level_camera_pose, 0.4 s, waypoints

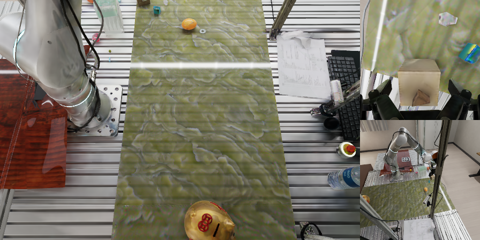R -181 790 939, 0 100 1, 32 1 -95, 88. Camera 830, 0 93 36, 100 0 0
R455697485500600501532501405088

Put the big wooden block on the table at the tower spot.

R455698485500600500533500406046
